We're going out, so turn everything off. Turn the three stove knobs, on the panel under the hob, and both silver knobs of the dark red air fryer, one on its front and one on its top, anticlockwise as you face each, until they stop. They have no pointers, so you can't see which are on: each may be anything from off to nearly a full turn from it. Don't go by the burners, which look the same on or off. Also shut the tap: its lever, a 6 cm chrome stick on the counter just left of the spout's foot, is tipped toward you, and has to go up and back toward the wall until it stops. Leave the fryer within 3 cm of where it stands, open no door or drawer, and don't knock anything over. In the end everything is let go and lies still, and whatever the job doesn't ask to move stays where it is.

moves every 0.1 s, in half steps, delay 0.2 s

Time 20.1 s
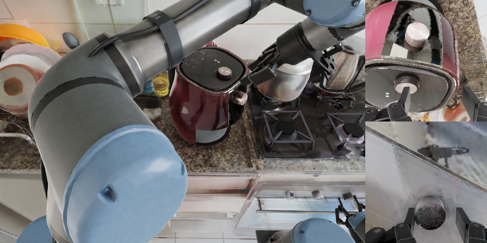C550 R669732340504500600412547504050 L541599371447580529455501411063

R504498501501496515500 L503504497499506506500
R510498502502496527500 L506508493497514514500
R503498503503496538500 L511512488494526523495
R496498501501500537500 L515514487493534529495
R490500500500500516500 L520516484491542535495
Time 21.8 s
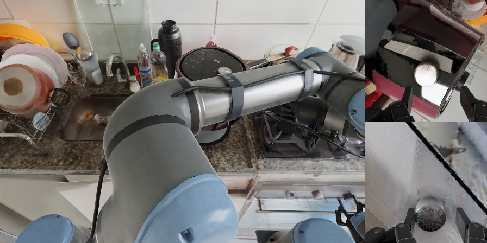C550 R669732340502500600435576501050 L554619368432533566453412496058

L501510502494504509500
hold
hold
hold
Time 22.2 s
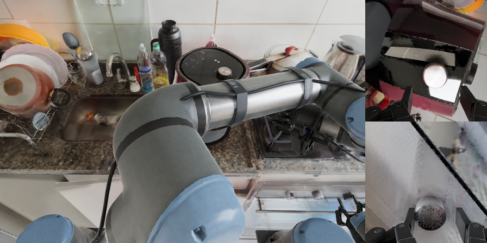C550 R669732340502500600436577501050 L555622369432530567462408502058

hold
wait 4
R504500476500500498510 L483508512501500504500
R508498450499500494510 L467514525501500506500
R483498451501500521509 L454518536500500508500
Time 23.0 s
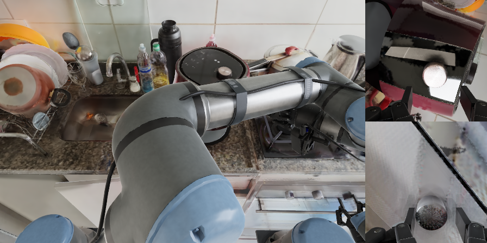C550 R669732340502500600436577501050 L554621369432530567462408503058

R454498468502498552500 L456516537501500506500
R416498490503498581500 L461514534501500506500
R403500493502498583500 L466510531501500506500
R397500499500498574500 L481506518500500502482
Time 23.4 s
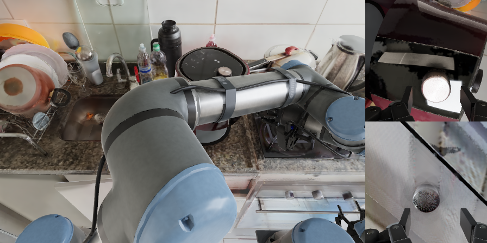C550 R665731333502500600423564501059 L547624374431527567466406502058

R403500503501498564500 L492502508500500500482
R414500508500498549500 L500500500506498493483
R418500507502500544500 L500500500511496490500
R452502505500500525500 L500500500532488471500
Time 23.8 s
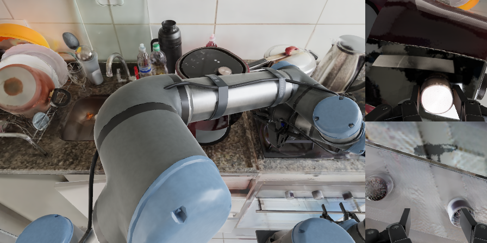C550 R648731333500500600403525501059 L544625377430526567467406502041

R477504501499500512500 L500500500548482456500
L502500500570476435500
L501500502575472428500
L503500503581470421500
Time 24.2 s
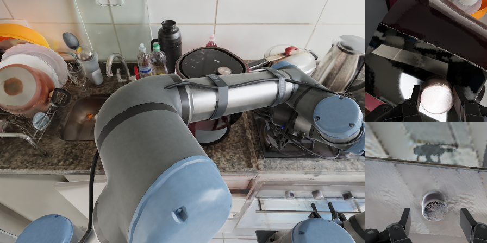C550 R640731333500500600401510500059 L543625377430525567450416479040

L501498502581470423500
L501500502583470424500
L501500502583470424500
L501502502581470423500
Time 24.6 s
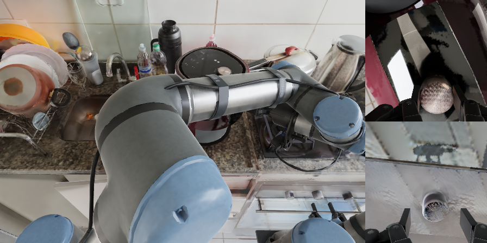C550 R640731333500500600401510500059 L544625377430526566429468437040

L501502502581470423500
L501502502552480449500
L501502502524492477500
hold
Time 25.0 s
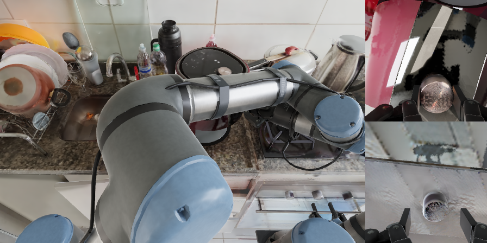C550 R640731333500500600401510500059 L544625377430526566443535426040

hold
hold
hold
R497496514500500500490 L500500500521492482500
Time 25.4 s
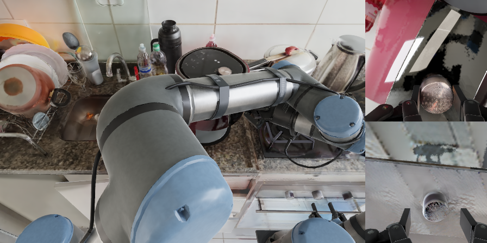C550 R640731333500500600401510500059 L544625377430526566446542427040

R495494528500500500490 L500500500540484463500
R495494536500500500491 L500502500562476439500
R498498533 L501502502570474433500
R505500522 L501502502575472428500
R509502513 L500500502575472430500
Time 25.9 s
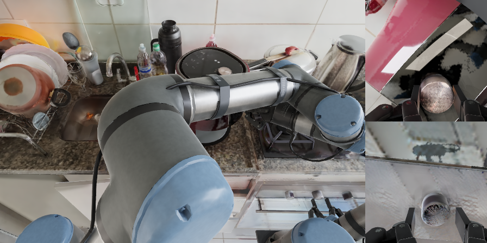C550 R640730338501500600401511501049 L544625377430526566467571438041

R511502505499500494500 L501502502575474430500
R510498502500500484500 L500500502575472428500
R504496501500500467500 L500500502575472428500
R504496499500500457500 L500500500575472428500
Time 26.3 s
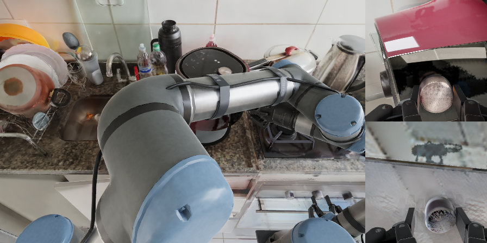C550 R641731340500500600401514500050 L544626377430526566520597483041

R502496499500500451500 L500500500548482454500
R502494500500500449500 L500500500521492481500
R502494500500502449500
R502496500500502449500
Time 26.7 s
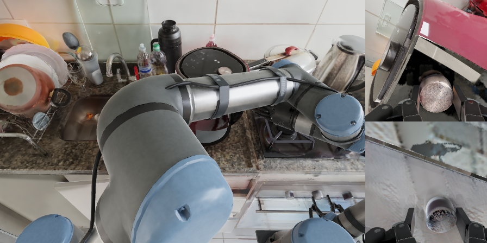C550 R641730340500500600409541500050 L544626377430526566549585518041

R500500502500502457500
R498502501500500465500
R498502501500500482500
R498502500499500494500
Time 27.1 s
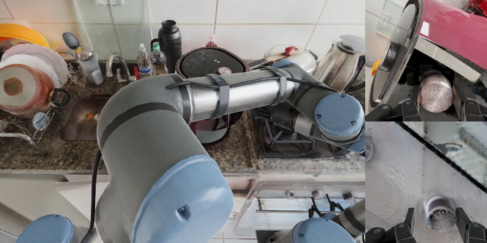C550 R640730340500500600422563500050 L544626377430526566549585518041

hold
hold
hold
hold
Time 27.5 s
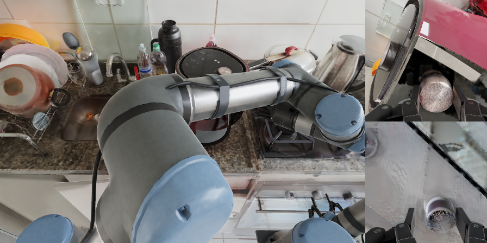C550 R640730340500500600426567500050 L544626377430526566549585518041

R492502500500500541500 L500500502503500495516
R486504499500500582500 L500500502508498492516
R488504499500500615500 L498498500478508521515
R496502499502500616500 L498498500443520554500
R500500500502500616500 L498502500414530582500
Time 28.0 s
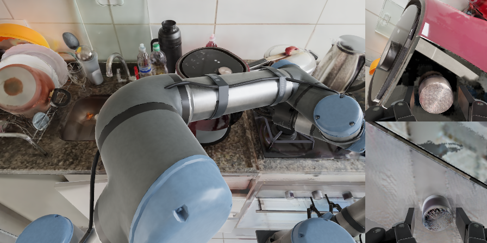C550 R639730340500500600409541500050 L544626377430526567550584519055

R500500500503500614500 L498504500411532583500
R500500502501500614500 L497504497416530580500
R500500500500500615500 L499502498422528573500
R502506500500500615500 L499502498435524562500
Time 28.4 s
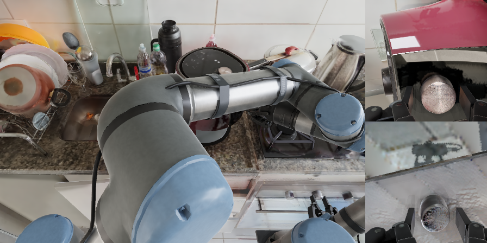C550 R639731340501499600408461501050 L544625377430526567500593463056

R508510500502500616500 L499502498443520556500
R510508500502500550500 L499504498468512531484
R508506500501500488500 L499502498486504513484
R506502499499500411500 L499504498505498495485
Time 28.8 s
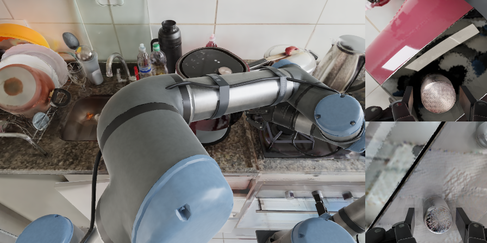C550 R640732340501499600452412500050 L544625377430525566464568436056

R508500500499500386500 L499500498511496490500
R508496500498500368500 L500502498527490474500
R508492500498500368500 L500502498541484459500
R506490501498500366500 L499502498559478443500
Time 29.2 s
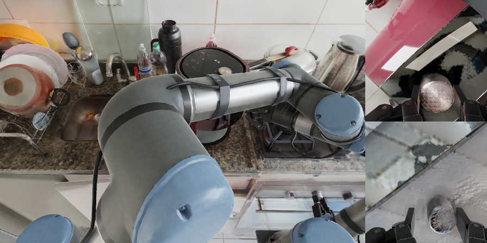C550 R640732340501499600414449500050 L544625377430526566469573439041

R504490501500500366500 L499500498565476436500
R502490500500500366500 L499500498570474433500
R500492500500500366500 L498500500570474433500
R498494500499500380500 L498500500570472433500
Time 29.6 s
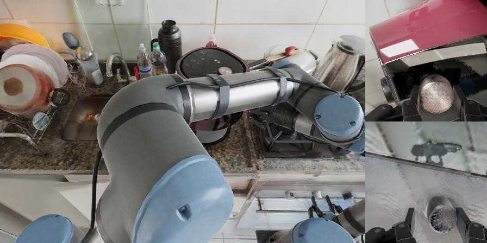C550 R641731340500500600408540500050 L544626377430526567511596473041

R496496501499500395500 L498500500571472431500
R496498501499500430500 L498498500546482456500
R498500501499500452500 L499498498519492480500
R500502500500500482500
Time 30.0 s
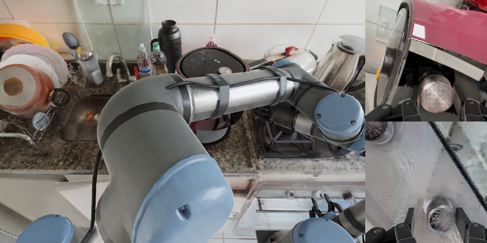C550 R640730340500500600448585500050 L544626377430526566546588513041

R500500500500500492500
hold
hold
hold
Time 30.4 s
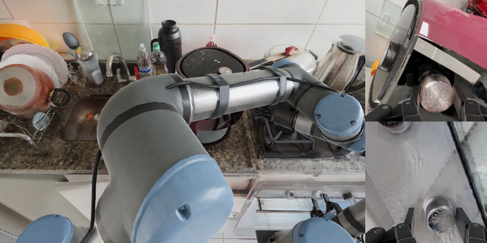C550 R640731340500501600461592499050 L544626377430527566549585518041

hold
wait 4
R494504501502500544500 L500500500505500497516
R489510501501500587500 L500500500510498494516
R489510501501500622500 L500500500478508521515
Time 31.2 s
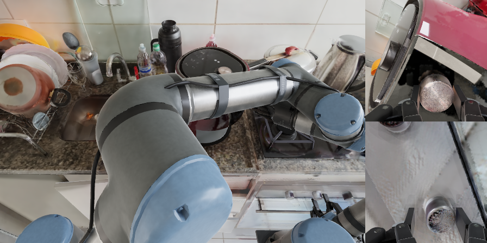C550 R640730340500500600459591500050 L544625377430527566549585518041

R494506501499500619500 L500504500443520554500
R498502500502500618500 L502508500414530582500
R498502500501500620500 L502508500413532584500
R498504500501500620500 L500510500416530580500
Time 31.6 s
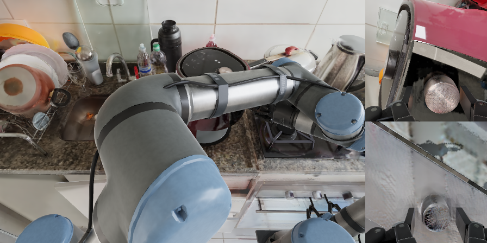C550 R639731340500500600411545500050 L544624377430526567534594498057

R498502500501500620500 L500508500422528573500
R498502500501500620500 L500508498435524562500
R498502500501500622500 L500508498441520555500
R502506499501498620500 L499508498468512531483
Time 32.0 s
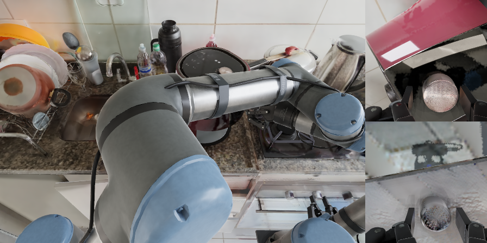C550 R639731340501499600407463501050 L544624377430526567478581445057

R506508499501500620500 L500506500486504513483
R506508499501500554500 L500508500505498495484
R504508499499500489500 L500504500508496492500
R506504499499500413500 L500506500527490474500
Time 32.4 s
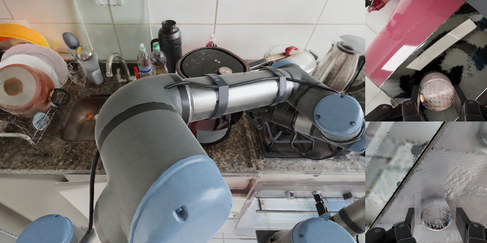C550 R640732340501499600446416500050 L544625377430526567465569437041

R509502498497500388500 L500504500543484459500
R510496500498500368500 L500504500559476443500
R508494500498500368500 L500504500565474438500
R506490499500500366500 L502504500570472433500
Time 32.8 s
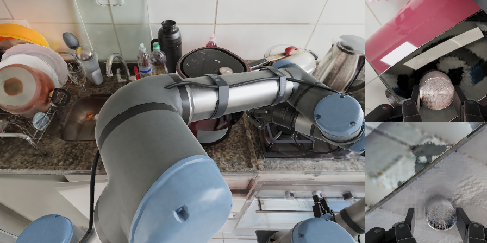C550 R641732340501500600409458501050 L544625377430526567487587453040

R504490499500500366500 L501506502572474433500
R502490500498500366500 L501506502572474433500
R502490500498500368500 L500506502570474433500
R500492500498500382500 L500506500544482457500
